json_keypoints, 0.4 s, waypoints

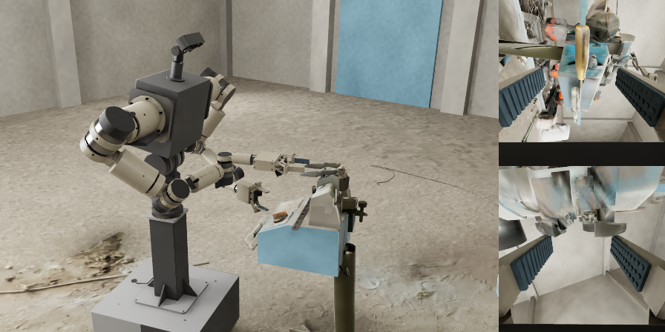R 572 -78 1019, 100 1 1, -1 100 9, 63. L 364 129 760, 87 -49 2, 0 5 100, 74. Camera 983 -1730 1634, -33 88 -34, 94 35 0
{"right": {"points": [452.5, -78.8, 1018.0, 572.8, -119.2, 1015.8, 572.0, -36.3, 1022.9]}, "left": {"points": [259.0, 188.4, 757.5, 363.7, 131.9, 807.3, 363.4, 127.1, 713.1]}}

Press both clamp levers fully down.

{"right": {"points": [443.8, -79.7, 1028.1, 564.1, -120.3, 1024.9, 563.5, -37.4, 1031.6]}, "left": {"points": [259.2, 188.3, 757.3, 363.9, 131.9, 807.7, 363.6, 127.0, 712.3]}}
